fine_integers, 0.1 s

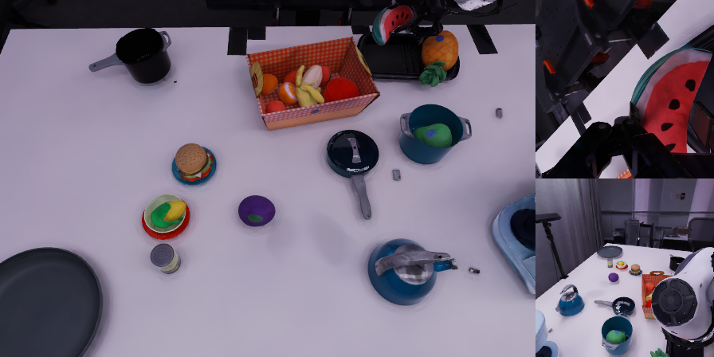R 345 168 117, -41 -52 -75, 52 55 -66, 51. Camera 1074 -137 721, -45 0 -89, 1 100 0
34462,16787,11694,-9909,-25710,9908,5141

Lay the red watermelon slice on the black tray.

34984,16944,11417,-10035,-25807,9730,1095
